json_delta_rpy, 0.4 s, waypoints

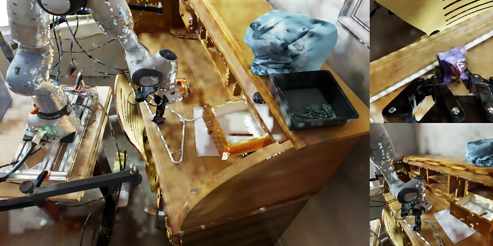R 401 79 20, -16 -6 -99, 7 100 -7, 34. Camera 552 -757 1001, -3 64 -77, 100 4 0

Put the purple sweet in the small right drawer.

{"arm": {"position": {"x": 0.3, "y": 0.6, "z": 11.7}, "rotation": {"roll": 0.0, "pitch": 0.1, "yaw": 0.0}, "grip": 0.00}}
